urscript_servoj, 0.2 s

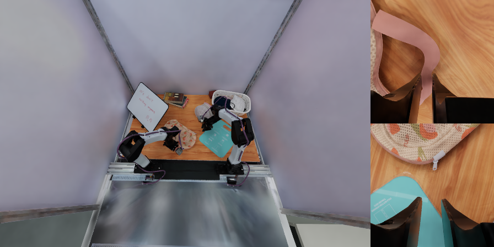R joints 16 108 76 -56 -48 -86, 305 -117 87, -18 71 -68, 97 23 -2, 27. L joints -43 88 45 -46 8 84, 175 154 25, -10 -12 -99, -81 59 1, 10. Camera -172 14 967, 51 2 -86, 2 -100 -1
servoj([0.2717, 1.8796, 1.3188, -0.9797, -0.8345, -1.5082]) # right
rq_move(175) # right
servoj([-0.7441, 1.5356, 0.7894, -0.8102, 0.1469, 1.4610]) # left
rq_move(225) # left

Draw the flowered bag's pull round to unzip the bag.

servoj([0.2970, 1.9367, 1.3771, -1.0682, -0.8758, -1.6375]) # right
rq_move(176) # right
rq_move(255) # left
